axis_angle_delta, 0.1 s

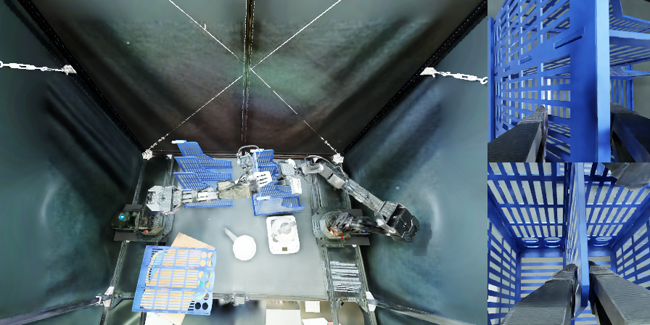R 143 -143 270, -7 71 -70, 99 12 3, 2. L 167 -61 271, 57 -25 -78, 15 -91 40, 31. Camera -185 17 1139, 44 -1 -90, 2 -100 2

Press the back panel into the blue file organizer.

right position: -0.5 0.3 0.1; rotation: -0.03 0.82 0.57 1.2; gripper: 0.0
left position: 0.2 0.4 1.0; rotation: -0.10 -0.98 -0.16 1.3; gripper: 3.0
